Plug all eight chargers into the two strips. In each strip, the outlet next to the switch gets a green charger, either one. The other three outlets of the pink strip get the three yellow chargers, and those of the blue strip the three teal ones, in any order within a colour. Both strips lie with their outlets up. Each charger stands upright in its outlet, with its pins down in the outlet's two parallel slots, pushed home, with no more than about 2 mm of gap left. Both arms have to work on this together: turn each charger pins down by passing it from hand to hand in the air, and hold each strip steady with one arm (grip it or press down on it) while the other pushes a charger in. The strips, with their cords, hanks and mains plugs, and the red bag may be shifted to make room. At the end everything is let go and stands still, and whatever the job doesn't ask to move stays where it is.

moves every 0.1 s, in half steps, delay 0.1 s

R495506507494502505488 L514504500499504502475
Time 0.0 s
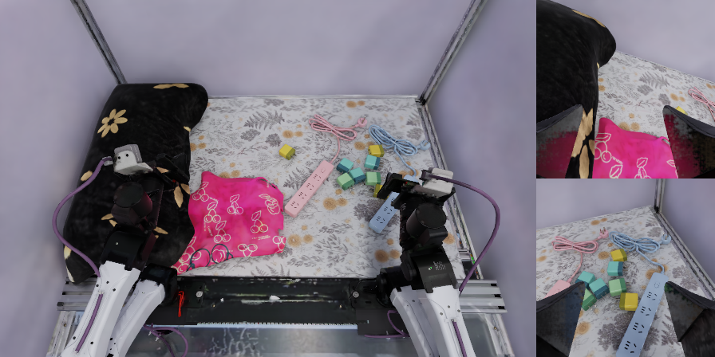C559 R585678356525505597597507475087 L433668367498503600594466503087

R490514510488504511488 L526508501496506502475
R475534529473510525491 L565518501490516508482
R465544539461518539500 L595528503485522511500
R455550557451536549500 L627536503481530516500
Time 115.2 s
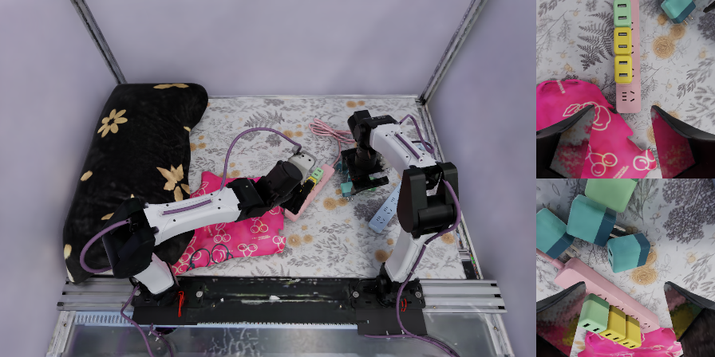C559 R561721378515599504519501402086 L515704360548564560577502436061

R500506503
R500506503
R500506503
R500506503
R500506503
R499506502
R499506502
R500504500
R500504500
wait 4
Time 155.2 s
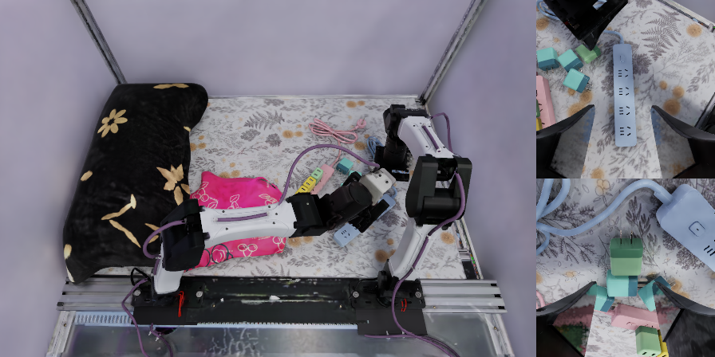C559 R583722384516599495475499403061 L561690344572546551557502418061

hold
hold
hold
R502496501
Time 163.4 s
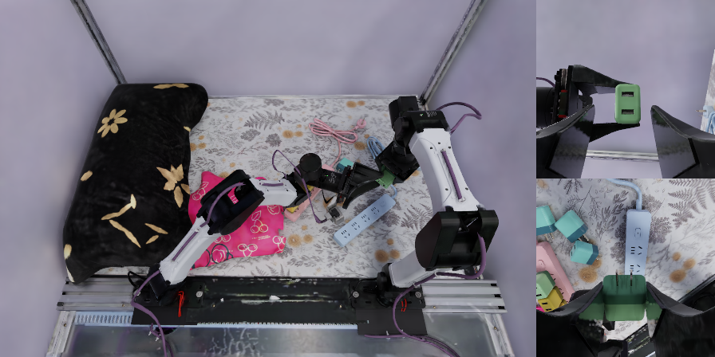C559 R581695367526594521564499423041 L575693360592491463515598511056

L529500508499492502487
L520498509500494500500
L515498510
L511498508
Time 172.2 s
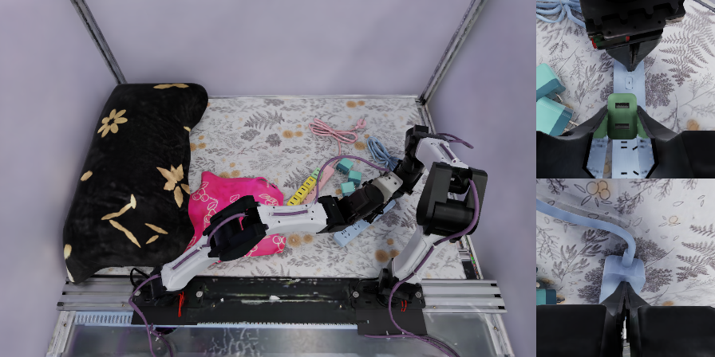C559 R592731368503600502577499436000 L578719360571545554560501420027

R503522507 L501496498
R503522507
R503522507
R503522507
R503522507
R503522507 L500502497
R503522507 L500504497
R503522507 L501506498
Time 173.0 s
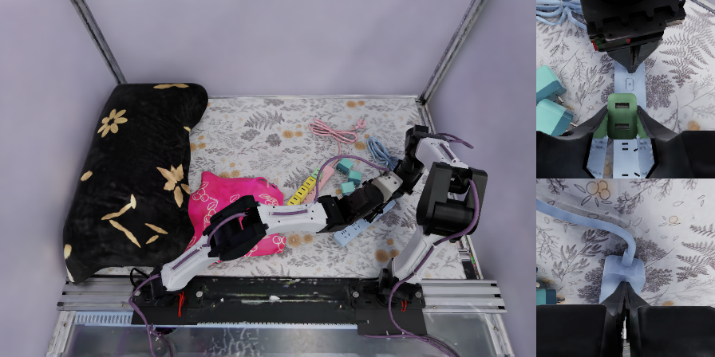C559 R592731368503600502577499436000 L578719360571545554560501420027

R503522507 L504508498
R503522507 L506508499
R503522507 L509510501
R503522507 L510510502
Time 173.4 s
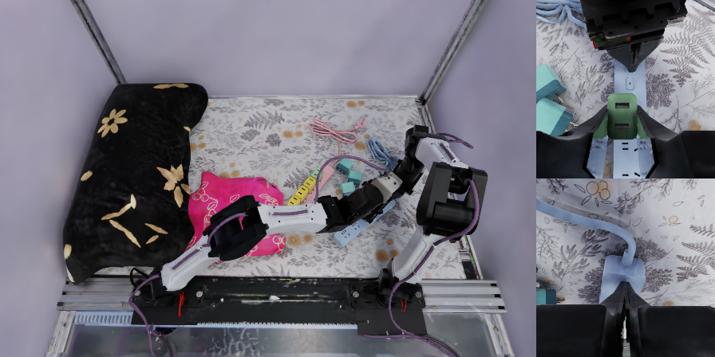C559 R592731368503600502577499436000 L578720360571545554560501420027

R503522507 L510510502
R503522507 L513512502
R503522507 L513514502
R503522507 L512516501
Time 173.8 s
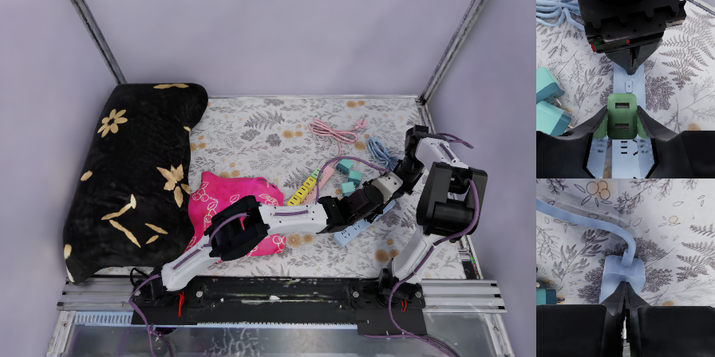C559 R592731368503600502577499436000 L579720360572543554560500420027

R503522507 L506520499
R503522507 L501516498498500503490
R503522507 L492528494496500509490
R503522507 L484550491494500515490
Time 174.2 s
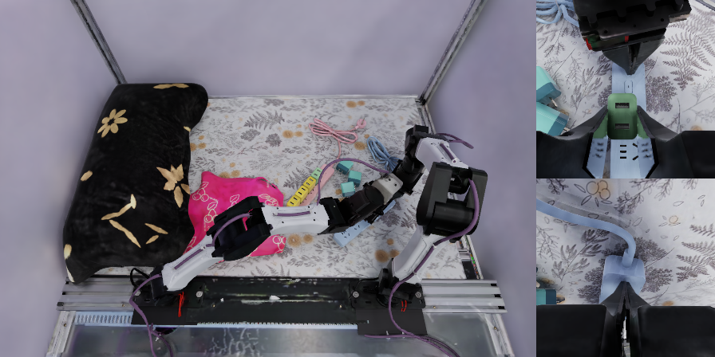C559 R592731368503600502577499436000 L580722361572544554560501420027

R503522507 L471582485489502526490
R503522507 L457616482485502536490
R503522507 L436652472479502551490
R503522507 L416690463473502567490
R503522507 L391728453464504582490
R503522507 L364762444458504598490
R503522507 L336794431453504609490
R504522508 L308816419449504618490
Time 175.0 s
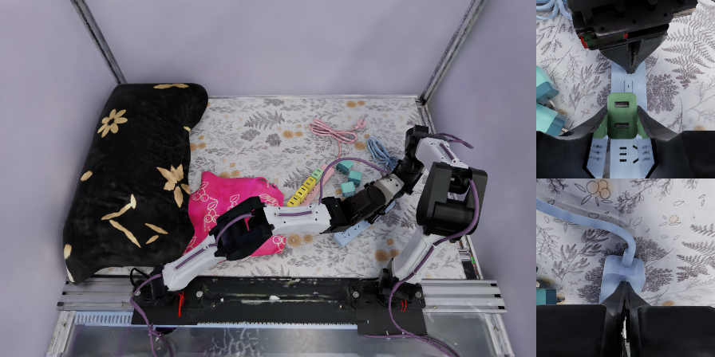C559 R592731368503600502577500436000 L580724361570548553560502420027

R504522508 L297822417448504620490
R504522508 L288830413447504624490
R504522508 L321786424454504607490
R504522508 L354744437460504589490
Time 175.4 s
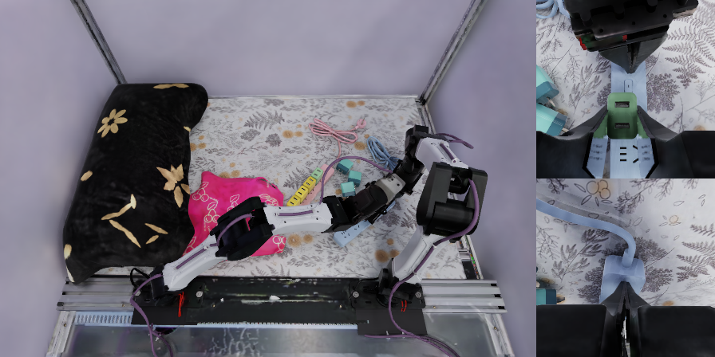C559 R592731368503600502577500436000 L580724361569549553560502420027

R504522508 L402670458472502561490
R504522508 L448604476482502536490
R504522508 L467570484487502522490
R504522508 L487534491492500511490
R504522508 L486536492492500511490
R504522508 L489532492492500511490
R504522508 L489534492492500511490
R504522508 L487534494492500511490
R504522508 L487534494492500511490
R504522508 L489534492492500511490
R504522508 L489534492492500511490
R504522508 L487534494492500511490
R504522508 L487534494492500511490
R504522508 L489534492492500511490
R503520507 L490530493493500510536
R503518507 L490528493493500510536
R502512504 L492518494495500507533
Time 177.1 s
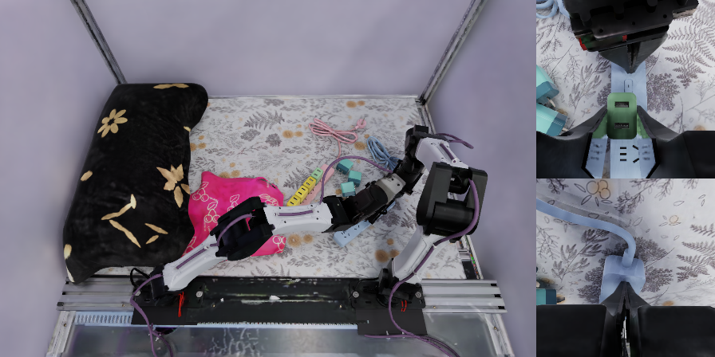C559 R592731368503600502577500436000 L580725361569549553560502420059

R500504503500500500500 L495506497498500503500
R500486503 L495484497500500500500
R499468502 L493466495
R488448504508488496500 L483442486
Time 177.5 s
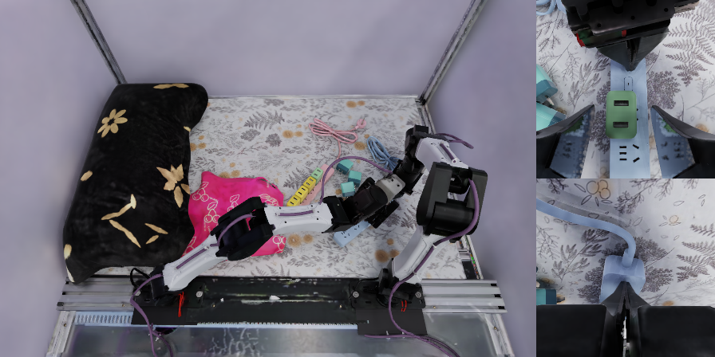C559 R592731367502600502577499436000 L580725361569550553560502420061

R478428511516476491500 L472416478500500497500
R458420525534454482540 L446394462
R440418534549434476540 L428370452
R424430535558420470540 L406368439503500492500
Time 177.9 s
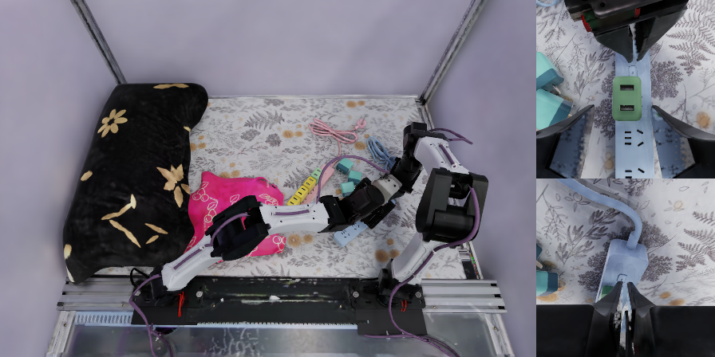C559 R587723368505599511585501448037 L573721358568552552560503420061

R423448534560416466526 L393380430501500491500
R424456542567416464521 L370410428502498494500
R423454554571416464512 L361426434501496491500
R424450559576420465500 L365438442501496491500
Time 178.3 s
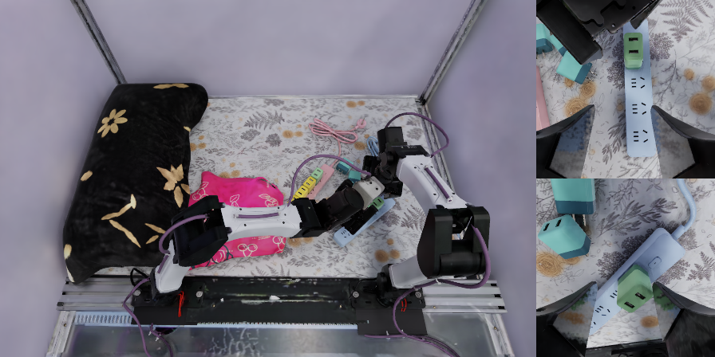C559 R573719367507592538599497489062 L553709347568552551558504419061

R424446567579424467500 L375440449502494490500
R436464563570440473500 L414444462502496487500
R448478561561454479500 L439454472501496488500
R468490556545472488500 L470468484501496491500
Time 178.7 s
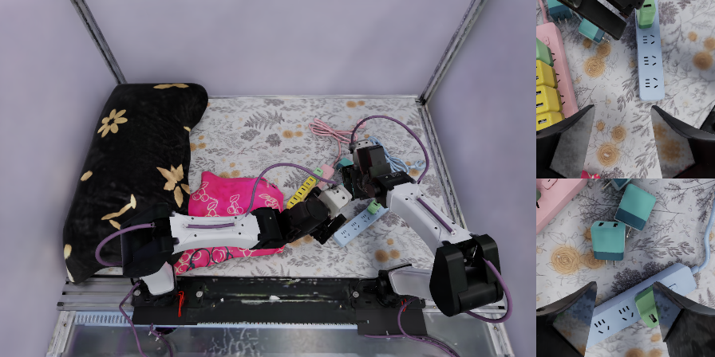C559 R564719369500578562596484521062 L536703341569550552558503419061

R480494549536484494500 L484482491499496494500
R486482544528492498500 L495484494499496494500
R485476539524496500500 L496484495499496494500
R485474531519498501500 L496482495499496494500
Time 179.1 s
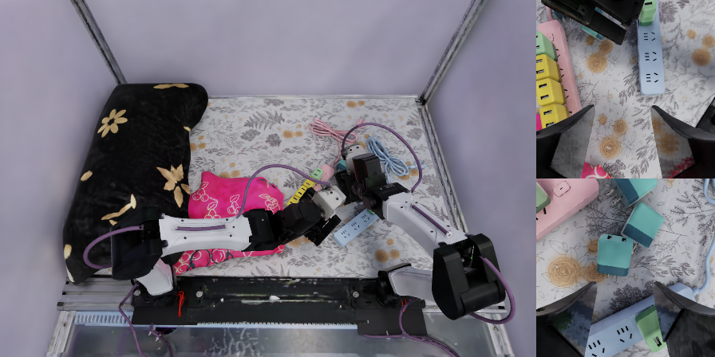C559 R563721373498572569594479525062 L535703340569550552558503419061

R487478525516498501500 L496482495499496494500
R488480521514498500500 L498482496
R488482521513498499500 L497486498
R490484518512498501500 L497494500
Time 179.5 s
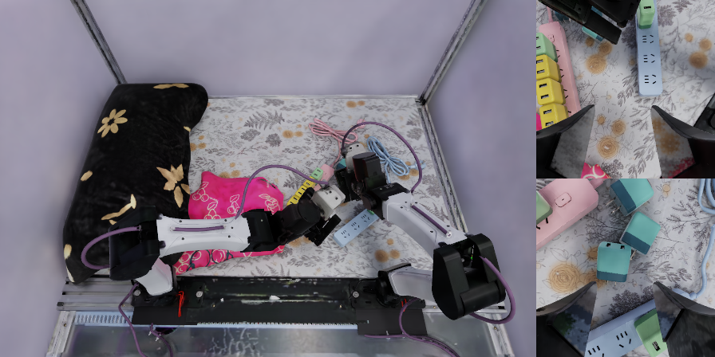C559 R562719374498570572594478525062 L534700340570548553560502420061

R494488513507500500500 L497500500
R497494508 L498504499
R500498503 L498504499
R500500500 L498504499
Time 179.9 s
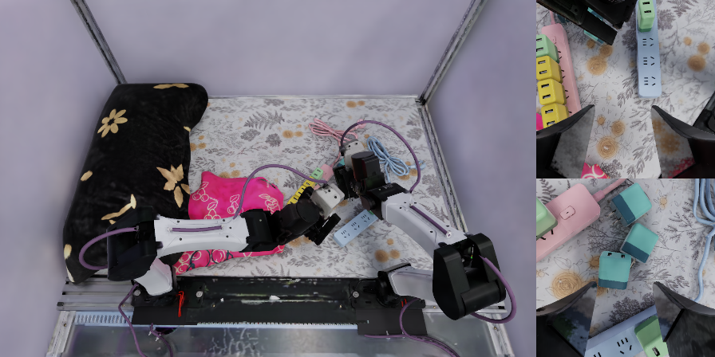C559 R561718376498567574594477524062 L534700340570548553560501420061

L498504499
L498504499
L498504499
L498504499
L498504499
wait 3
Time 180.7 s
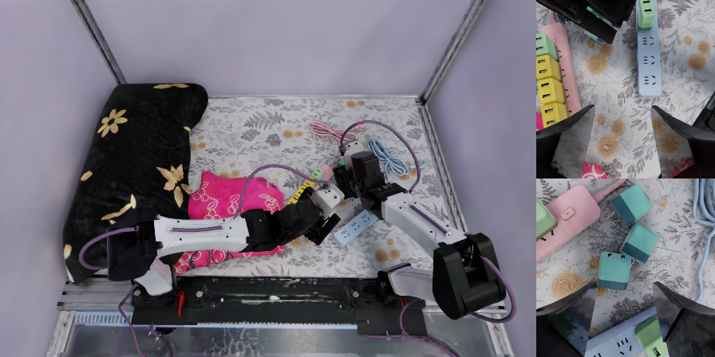C559 R561718376498567574594477524062 L534700340570548553560502420061

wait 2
R500504500492502504496
R500508503485504507500
R499518509469512517500
R494518515459520527500
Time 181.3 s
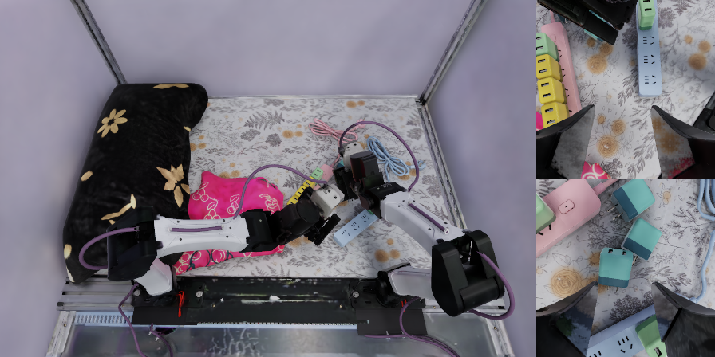C559 R561721375498573569594479525059 L534700340570548553560502420061

R495526518455524532500
R493542507454522531500
R492556494464514526500
R490562490476510520500
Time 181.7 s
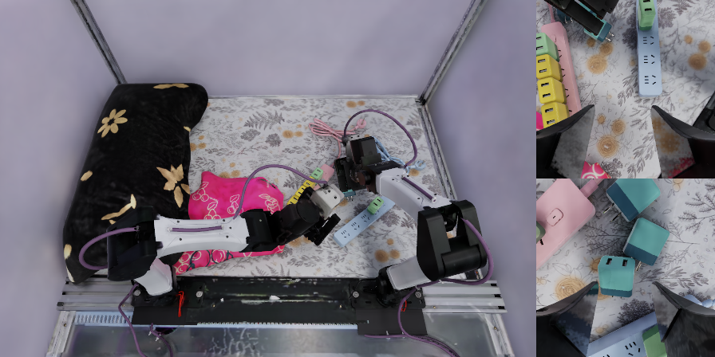C559 R562727379497585552598493517059 L534700340570548553560502420061

R490552493490506515500
R491548499498504510500
R494540498499502509500
R494532501501502508500
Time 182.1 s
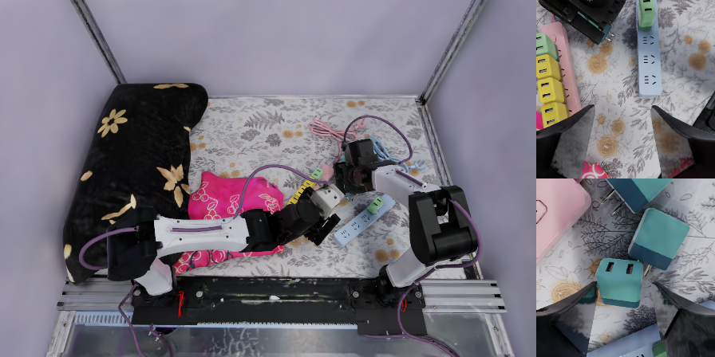C559 R561736377495588547599497515059 L534700340570548553560502420061

R495516504503502507500
R495508504503502507500
R497506500501502506500
R498506499500502507500
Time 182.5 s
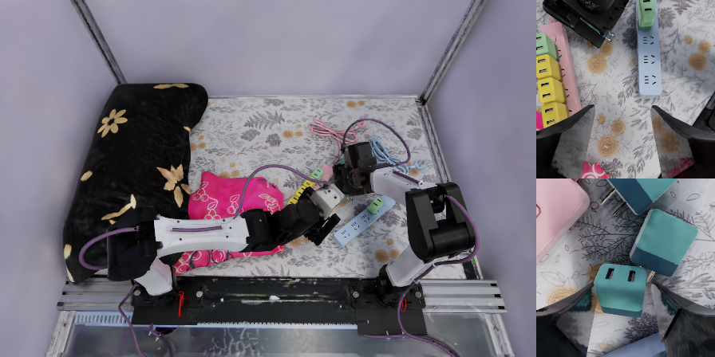C559 R561736378495587548599497515059 L534700340570548553560502420061

R498506496500502507500
R498508496498502506500
R498506496
hold
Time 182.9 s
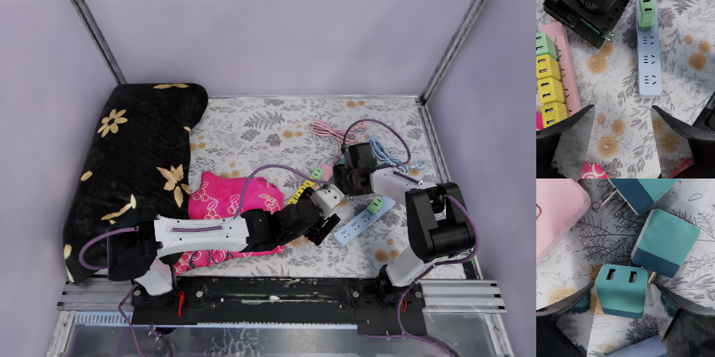C559 R561737378494587548599499515059 L534700340570548553560502420061

R501502498499500502471
R501502498499500502471
R500504497500500500479
R500502497500500500488
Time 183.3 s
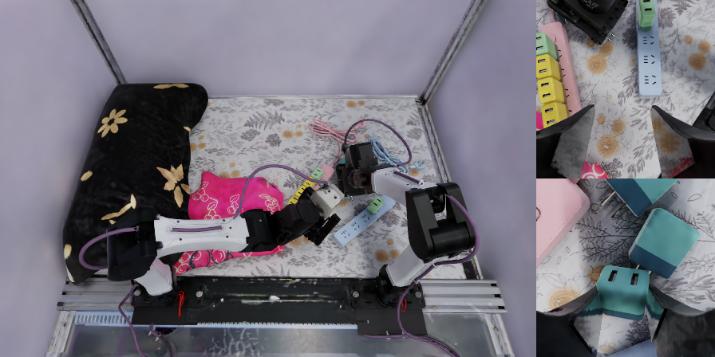C559 R561737378493587549599500514042 L534700340570548553560502420061

R500504497500500500488
R501504496498500499488
R501502496
R499502494
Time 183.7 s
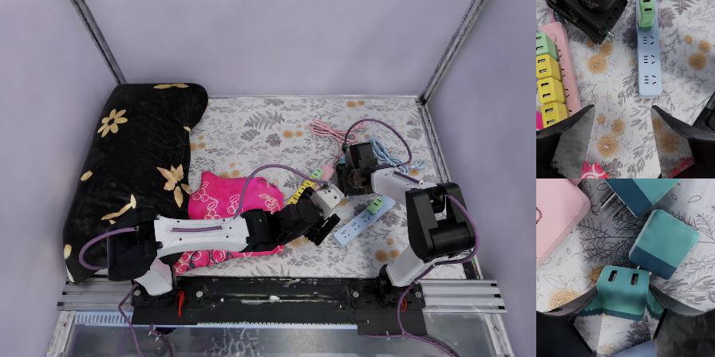C559 R561737378493587549599500514042 L534700340570548553560502420061

R497498493
R496496492
R489492488
R484490481
R477492477
R471494472
R476498476
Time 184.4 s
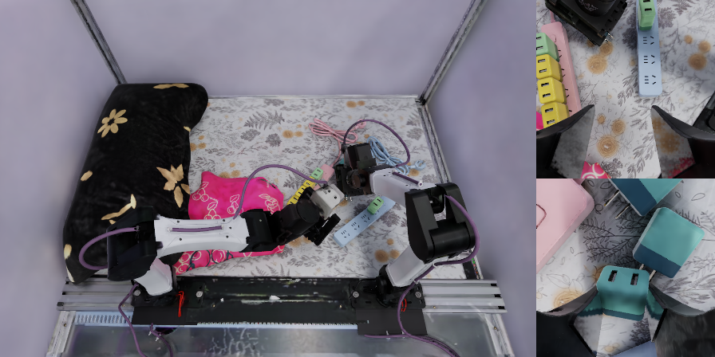C559 R558737377493587549599500513042 L534700340570548553560502420061

R482500477
R490500483498500499514
R490500483497498500510
R491500484496498499508
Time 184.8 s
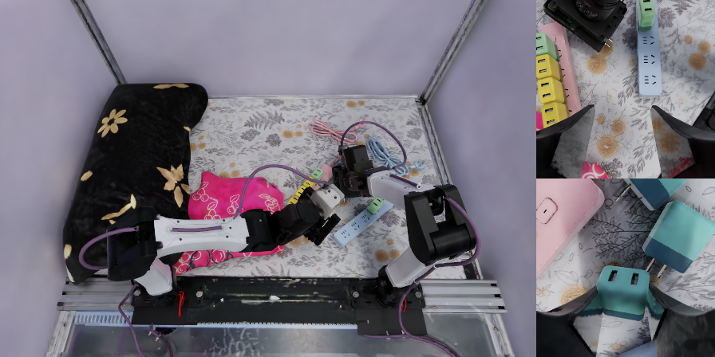C559 R556737376493586550599501513053 L534700340570548553560502420061

R498502486
R498502486
R498500486
R498500486
R498502486
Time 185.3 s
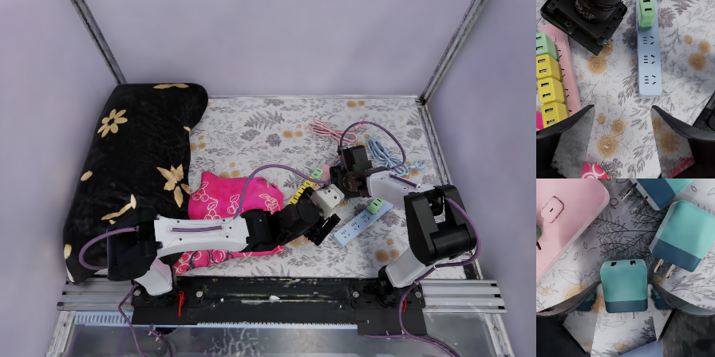C559 R556737376493587549599500513052 L534700340570548553560502420061

R499500487
R500500490
R500500493
hold
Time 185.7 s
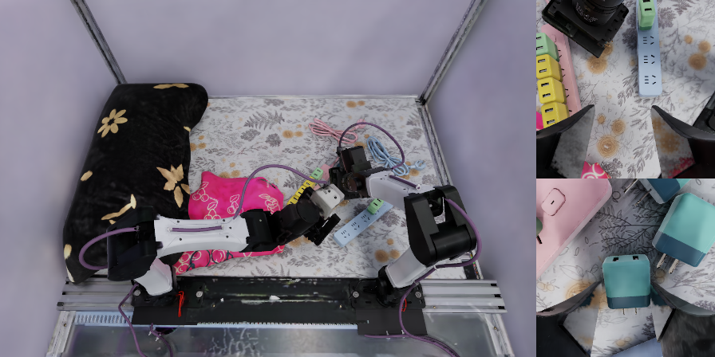C559 R556737375493587548599500513052 L534700340570548553560502420061

hold
hold
hold
R502500501502498501460
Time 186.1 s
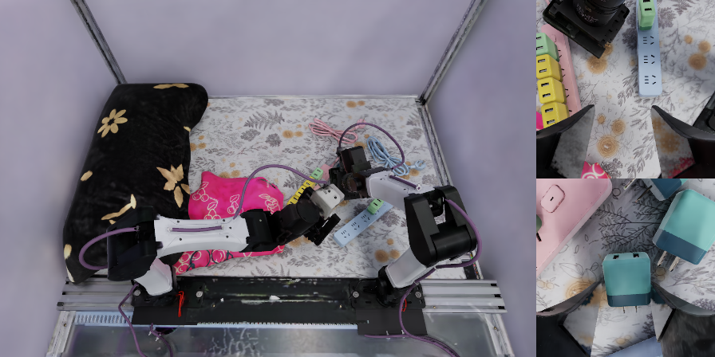C559 R556737375493588548599500513052 L534700340570548553560502420061

R502500501502498501460
R499500502502498501460
R499500504502498501460
R499500504502498501460
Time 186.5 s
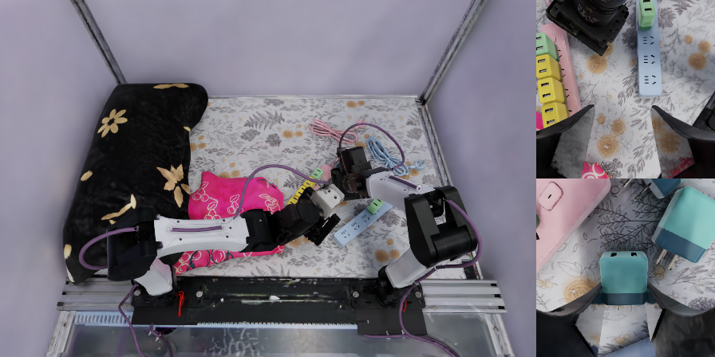C559 R556737374494588548599500513041 L534700340570548553560502420061

R499500504
hold
L500498503
L500496503498500499500
R498486503 L500482514486498488500
R498474503 L498468523475496480500
R498442503 L507444546453494462500
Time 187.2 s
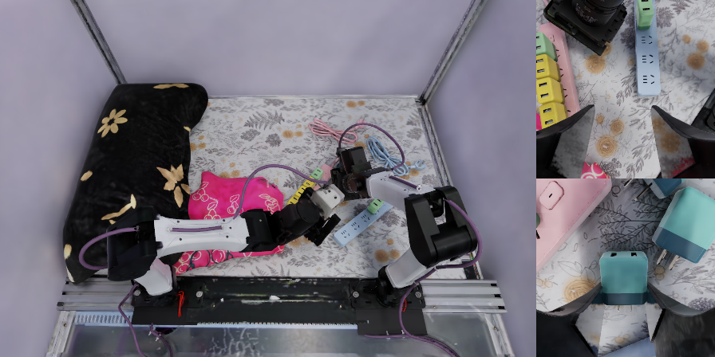C559 R556737373493588547599500515041 L534701340571550550560495420061

R499414504 L513420565437490446500
R510378510513496502490 L543402579424492434500
R519350518525490506490 L571398579417496427500
R544340507544474514490 L598422573417502430500
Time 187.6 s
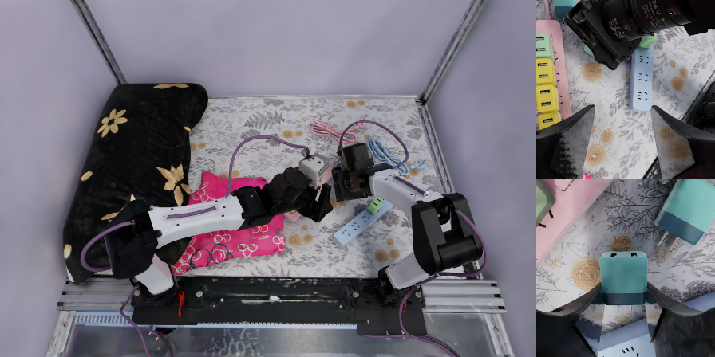C559 R556727371490588546598502517041 L536691354578545544561459432061

R568342494555460519490 L611452568418506435500
R583356482569444524490 L599468547435508450500
R586382465573430524490 L588462532452510457500
R565416463568424521490 L571452510474510467500
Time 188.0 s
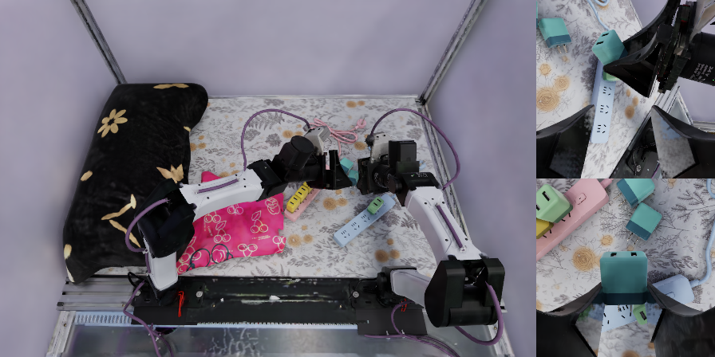C559 R572706368473569567595507531041 L550693363587540530550426455061

R542432468564422520490 L563448500488508475500
R505448482551432514490 L558456497497508481500
R486458488541444511490 L554470496500506486500
R477460498530460506490 L546478493501506488500
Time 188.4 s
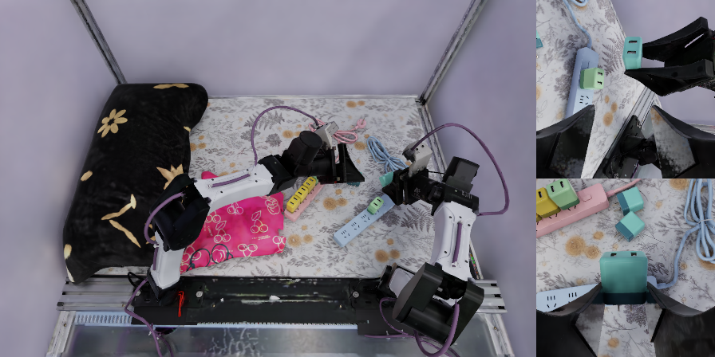C559 R581701363450551571584506555041 L557690364590535525543420458061

R482462505522474503490 L535480495501506491500
R493464510517486500490 L523474502503504492500
R499464512514492500490 L517468507504502491500
R504466512513496499490 L513470506504502491500
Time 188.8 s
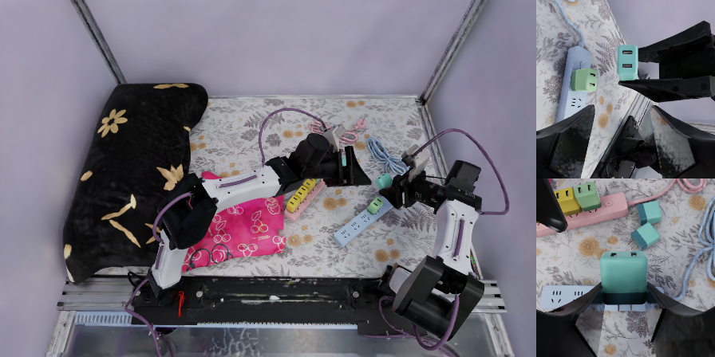C559 R578700362442545568577504563041 L560691362591535524542419458061

R504468512510498500490 L511476505503502492500
R506472512508498499490 L511476505503502492500
R503478510506500499490 L511476505503502492500
R504490505 L511478505503502492500
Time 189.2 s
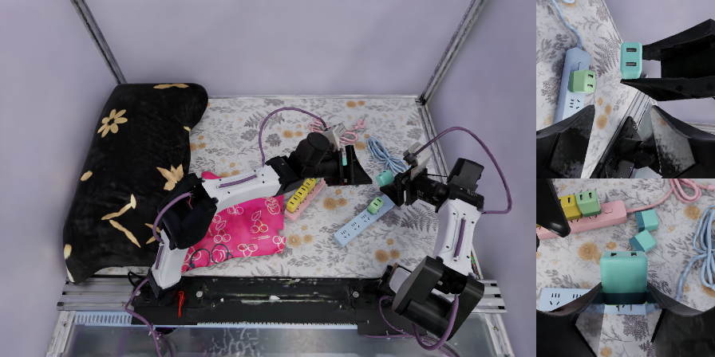C559 R578697363442543569577501564041 L561690362591534523541419458061

L508484506
L504492505
L500498503
hold
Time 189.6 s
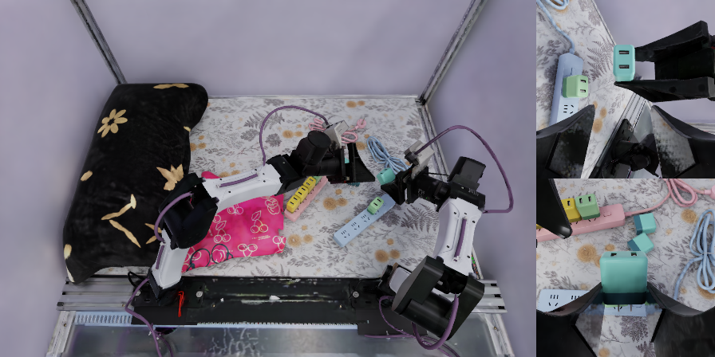C559 R578696364442543569577501564041 L562688363592531523538418457061

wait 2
L504502505
L510502507
L526504511
L539508515502498501500
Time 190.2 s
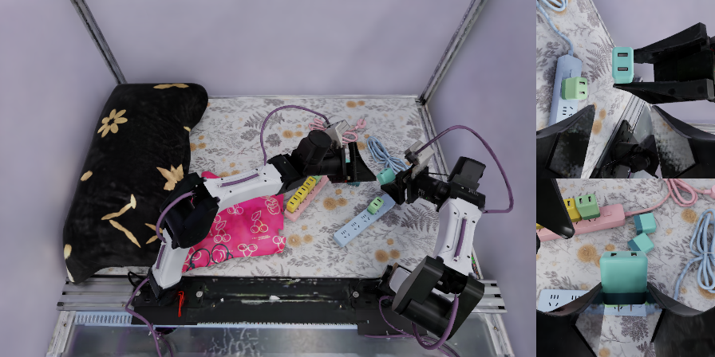C559 R578696364442543569577501564041 L564687364593530523537418456061

L552516517
L559526517
L560534512498498506500
L555538509496498509500
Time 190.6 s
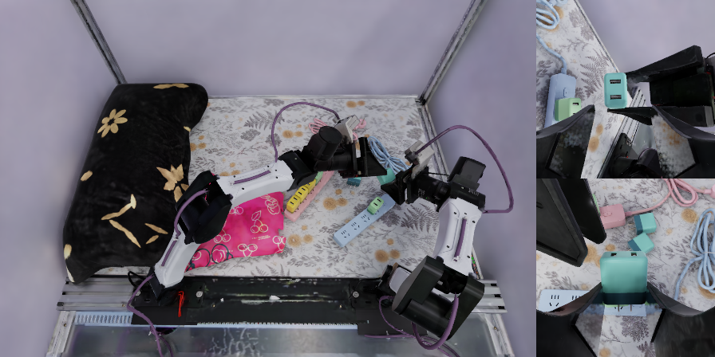C559 R578696363442543569577501564041 L575688368594526523534418454061

L538536505495496511481
L525530506495496511481
L510524500496496509487
L504520498496496509500
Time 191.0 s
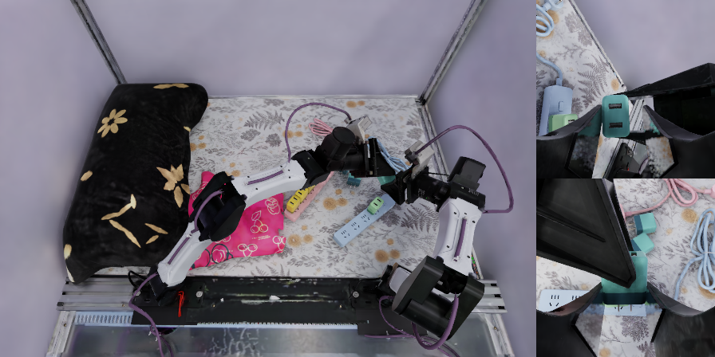C559 R578696364442543569577501564041 L579690369594527523535418454043

L498520496497496508500
L498518496497496508500
L498518496497496508500
L498518496497496508500
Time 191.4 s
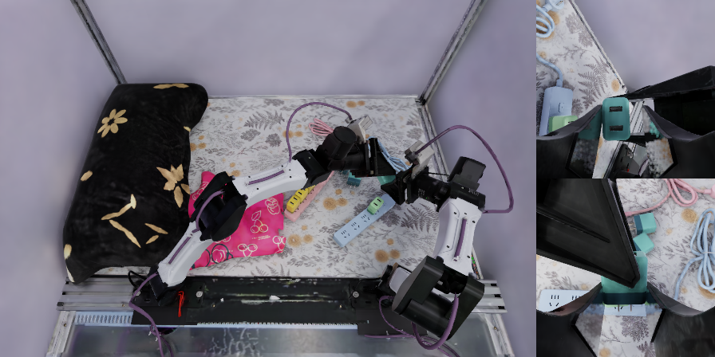C559 R578696364442543569577501564041 L579690369593528523535418454043

L499516494497498508500
L498514496498498506500
L498510499498498503460
L499504502499498502460
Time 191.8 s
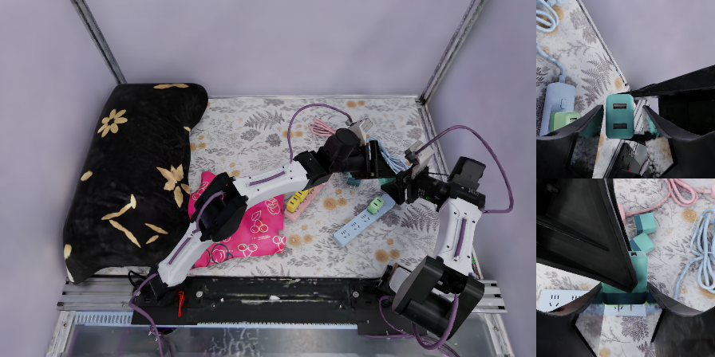C559 R579696364442543569577501564041 L579692368592531524539419456028

L499502502500500500470
L500498500500500500474
L500498500500500500474
L500498500500500500474
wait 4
R500500500501500498520
R500500500500500500520
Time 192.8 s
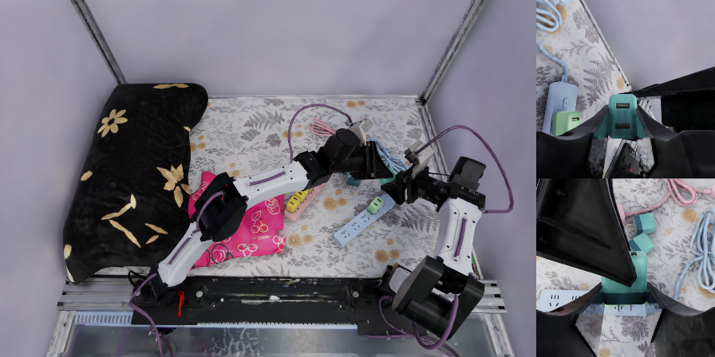C559 R579696364442543569577501564041 L579692368592531524539419456026

R500500500500500500519
L502496501
L502492501
L502492501
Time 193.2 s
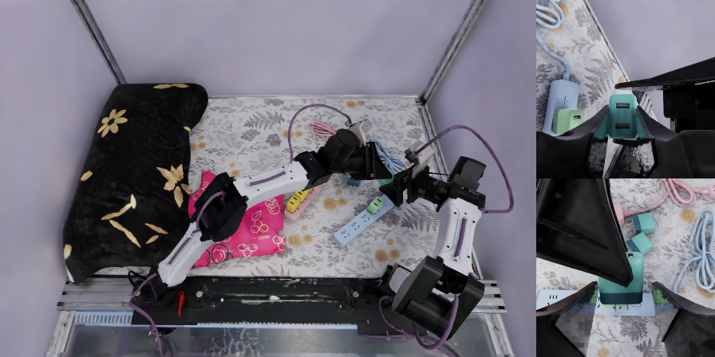C559 R579696364442543570577501564059 L579693368591533524540419457026

L502492501
R506494487 L502492501
R513488478 L502492501
R530476457 L502494501
R538460446 L502494501
R531470456495494497500 L497504490511500505490
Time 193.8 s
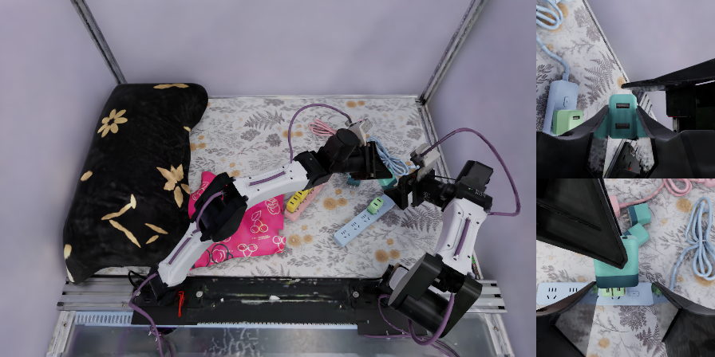C559 R587695359447546572581500559059 L579693368591532524540419457026

R513492468486494492500 L493510483520498509490
R494542501465498480500 L481528460542498527490
R498580530447508468500 L469542439562498541490
R507612556433516456460 L457540426579500555490
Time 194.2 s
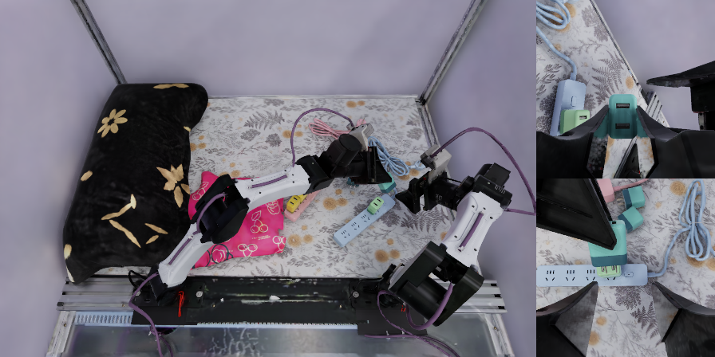C559 R586700359449561561578503563054 L578702362586540530550433445026

R527632570428528450460 L449522423590502560490
R541628563441534452460 L446512438592502560490
R545612554456532455478 L446512448591504559490
R545568541481526465483 L446526479574500552490
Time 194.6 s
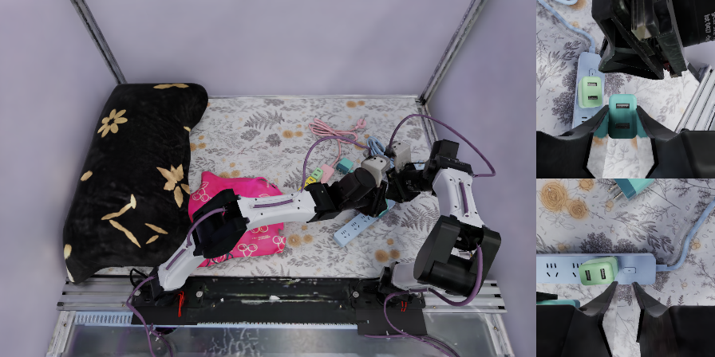C559 R586720365465585539583508556003 L576706349579546541557469424026

R534540528494518477500 L447540507558496546490
R521518519502510487500 L453542528538494534490
R509510509503506492500 L460542543524494522490
R502510501 L469540537514494515490
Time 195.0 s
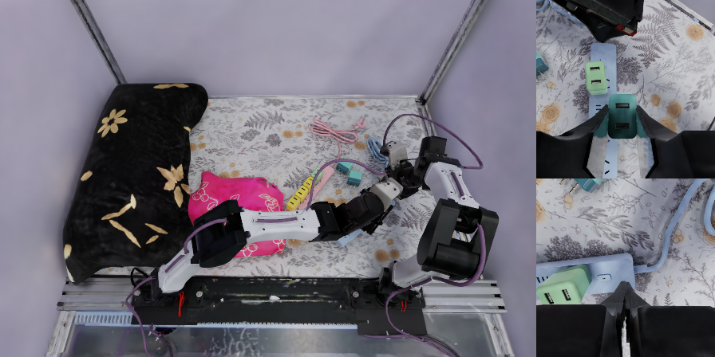C559 R591723369476588541587501550000 L573710347573547550559495419026

R498512496 L476546534508496513490
R496508495 L479540529506496509490
R496508495 L482536522504496508490
R496508495 L483532517504498508490
